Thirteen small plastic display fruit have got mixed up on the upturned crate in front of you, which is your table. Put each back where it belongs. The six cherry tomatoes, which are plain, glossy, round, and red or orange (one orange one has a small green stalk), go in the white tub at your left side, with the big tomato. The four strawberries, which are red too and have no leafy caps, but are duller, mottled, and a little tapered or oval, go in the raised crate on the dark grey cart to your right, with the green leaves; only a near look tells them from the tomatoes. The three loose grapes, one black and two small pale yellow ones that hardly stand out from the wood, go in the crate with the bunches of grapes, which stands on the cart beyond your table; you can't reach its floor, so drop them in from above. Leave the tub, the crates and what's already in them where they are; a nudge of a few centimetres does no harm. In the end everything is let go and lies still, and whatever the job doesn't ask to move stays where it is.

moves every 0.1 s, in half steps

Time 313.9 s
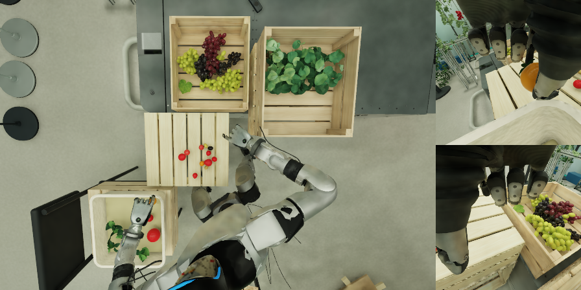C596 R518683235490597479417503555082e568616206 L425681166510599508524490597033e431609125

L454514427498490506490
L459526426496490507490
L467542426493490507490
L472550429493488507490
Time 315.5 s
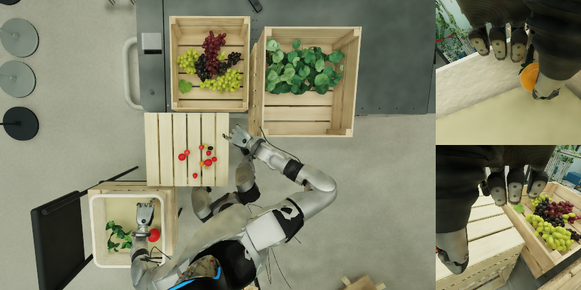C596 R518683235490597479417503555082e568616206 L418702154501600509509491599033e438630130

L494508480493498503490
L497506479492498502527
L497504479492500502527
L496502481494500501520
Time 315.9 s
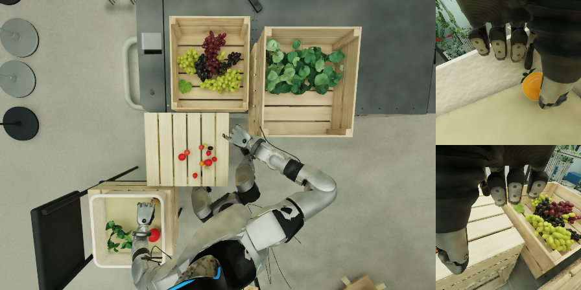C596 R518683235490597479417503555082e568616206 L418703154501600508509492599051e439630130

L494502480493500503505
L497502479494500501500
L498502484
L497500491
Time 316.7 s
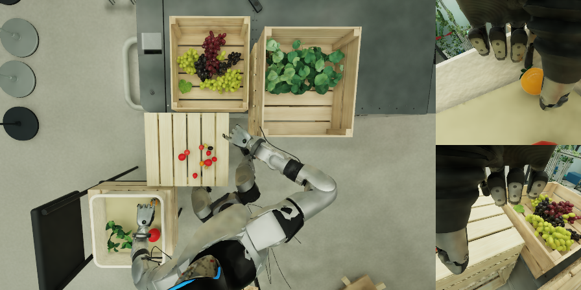C596 R518683235490597479417503555082e568616206 L418703152501600506509493599053e439630130

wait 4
R482512488504488498500 L498472499
R462524478507476497500 L500444500
R456530469508472495500 L492424505505506496500
R462530466505472492500 L487424516510512492500
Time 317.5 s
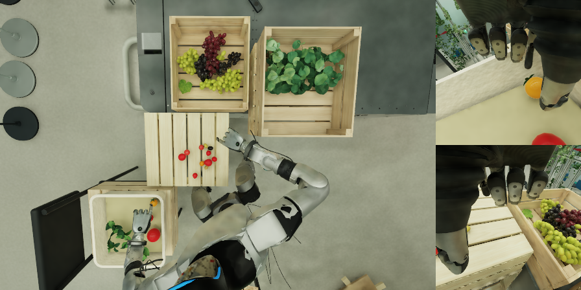C596 R511686232493598481411502545082e565621207 L416693148501600503512497599053e436619124

R472524470504478493500 L484440506507512493500
R466524468506476494466 L499450528502512494500
R459528464506472494466 L510454554498512496500
R470520473505480496488 L511468553499508497500
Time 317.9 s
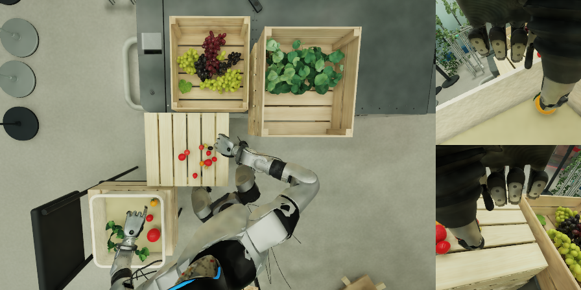C596 R505689228497599484406502534048e561626207 L414685151502600501520499598053e432611124

R473522471504480493500 L519480560501506498500
R465526466506476494500 L519486567498506499500
R452530460509470494500 L524484585499508502500
R454534456507470493500 L527488587497506501500
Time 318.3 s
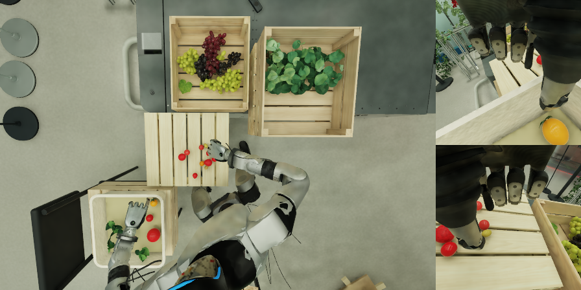C596 R497693222502599488402504519048e556631207 L419683163502600497525502597053e431608126

R455536455507470493500 L531494584496506502500
R458536454507470493500 L530498583496508502500
R462534456508470491500 L533504578497508501500
R466528461507474493500 L529506566497508501500
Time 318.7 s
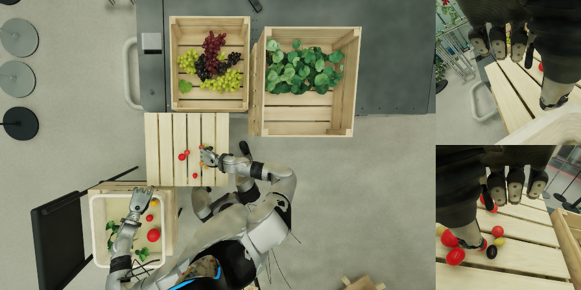C596 R489699215506600494400507503048e548636207 L423683176501600494529505596053e430612129

R471524467506478494500 L525506550497506501500
R485516479505486496500 L515502531
R486512481504488498500 L515502529502504501500
R484508480504488498500 L515502531502504501500
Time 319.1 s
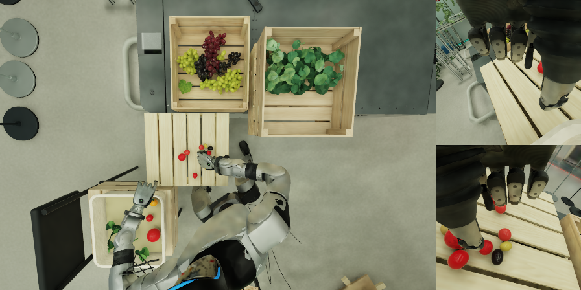C596 R486702212509600497401509496048e545638207 L426685181500600491531508595053e430615131

R481508481504488498500 L517500532
R485508483504488498500 L515498529502504501500
R485506483501490498500 L513498528
R486506484501490498500e482502512 L512498529
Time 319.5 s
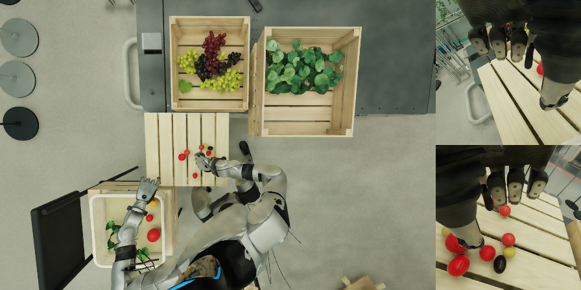C596 R484703210511599500401511491048e542640207 L428686184499599490532510594053e430617133

R485504483501490498500e482500512 L512498526504504500500
R486506484500492500500 L510496525
R491504485 L508494522
R492502490 L505494518
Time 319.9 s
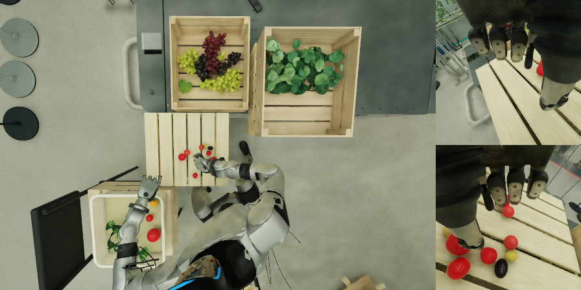C596 R483704209512599501401512488048e540640208 L429687185498599490533510594053e430619133

R491498492 L505492518
R491498492 L504492517
R491496492 L504492517
R491496492 L504492517
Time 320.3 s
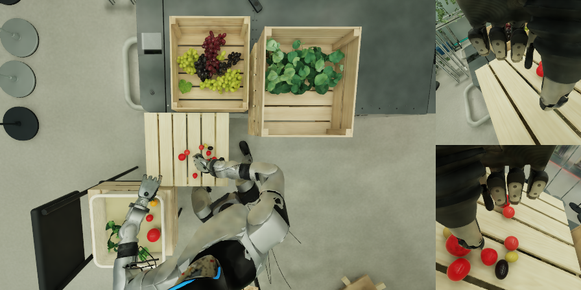C596 R482704209512599501402512487048e540640208 L430687186499599490533510594053e430619134

R494498494 L501492513
R495498497 L501494510
R497498498 L500496507
L500496504
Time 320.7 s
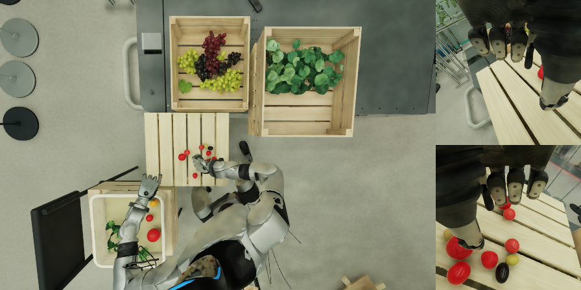C596 R482704208511599501402511486048e539640208 L430686187499600492533508594053e430619134

hold
hold
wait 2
R513518520
R526536538
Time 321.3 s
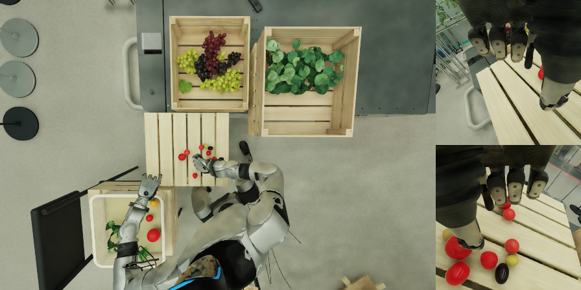C596 R482705210510600500401510486048e539640208 L430686187499600492534508594053e430619134

R532554547
R529558540
R521556526
R515550514
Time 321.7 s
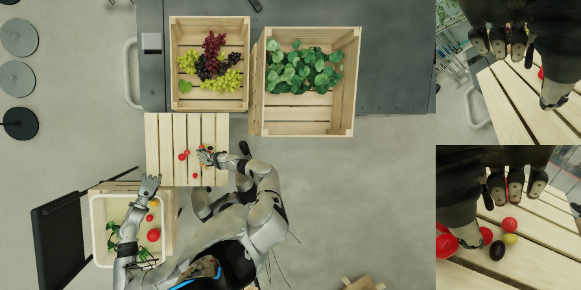C596 R485713214510600500401510486048e536641208 L430686187499600492534508594053e430619134

R512540510
R512534510505500496500
R508524505
R508518505
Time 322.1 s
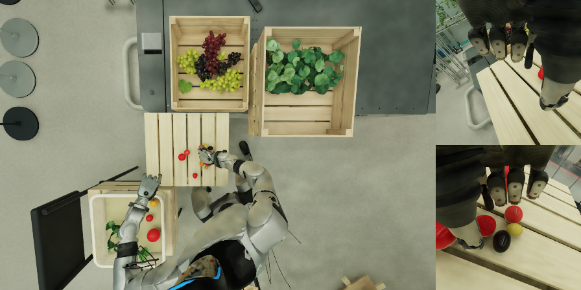C596 R486719215510599500401510488048e530642206 L430686187499600492534508594053e430619134

R506512502501498498483
R508510505502498497483
R507506504502498497462
R505504503502498497469
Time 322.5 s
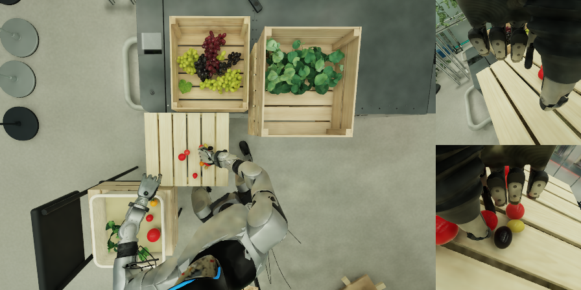C596 R486721215511599500401511487024e528643206 L430686187499600492534508594053e430619134

R503502502501498498479
R503502502501498498479
R503502502501498498479
R503486502
R502468501
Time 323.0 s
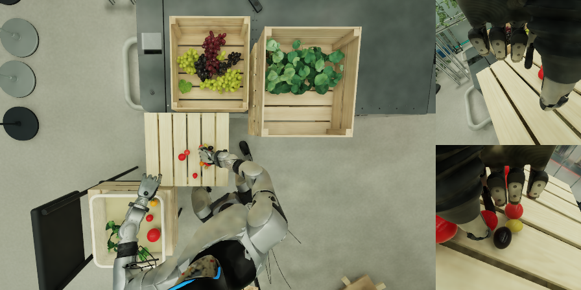C596 R487719216512599501402512487024e530642207 L430686187499600492534508594053e430619134

R496438495
R490418489
R488438490e538478527
R485466490497502505490e511488516
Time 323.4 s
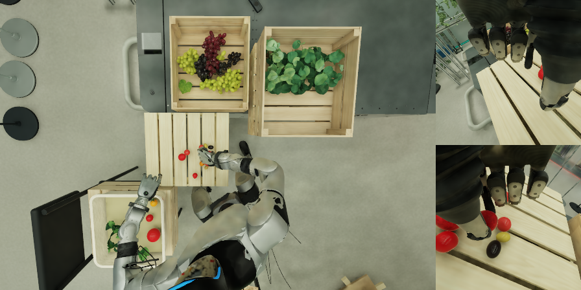C596 R486709216511599502402512485024e539639211 L430686187499600492534508594054e430619134

R494492494
hold
hold
hold
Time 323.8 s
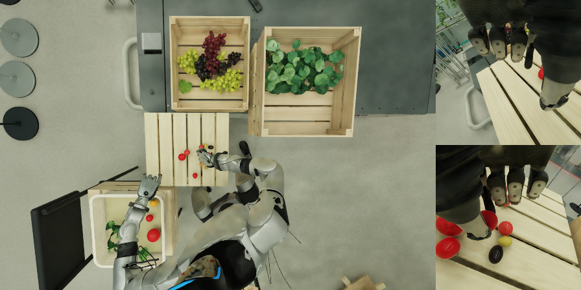C596 R486709215511599501402511486024e539638212 L430686187499600492534508594054e430619134

hold
hold
hold
R520492520498506499490
R542484539497510498490
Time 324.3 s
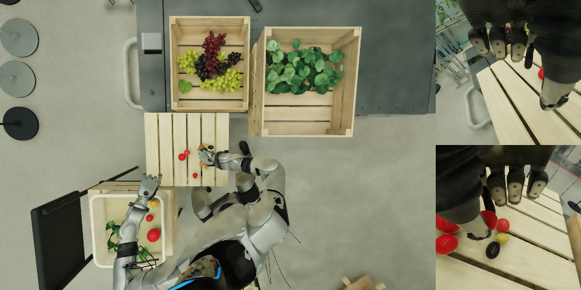C596 R489708218512599501401512489024e541637213 L430686187499600492534508594054e430619134

R551474547495512497490
R547468542492512497490
R544462543494512498490
R543460540494514498490
